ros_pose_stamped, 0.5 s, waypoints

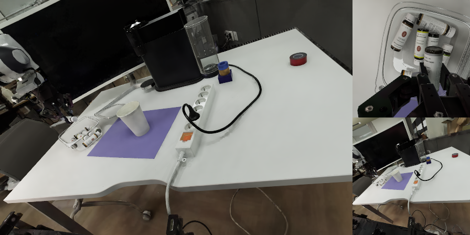R 546 284 117, 1 0 -100, 96 -26 1, 23. Camera 48 -428 376, 75 39 -53, 20 -90 -38
pose: {position: {x: 0.5456, y: 0.2845, z: 0.1172}, orientation: {x: 0.795, y: 0.607, z: 0.001, w: 0.004}}
gripper: {position: 0.0225}

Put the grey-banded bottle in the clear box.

pose: {position: {x: 0.5508, y: 0.2863, z: 0.0958}, orientation: {x: 0.799, y: 0.601, z: 0.004, w: -0.004}}
gripper: {position: 0.0000}
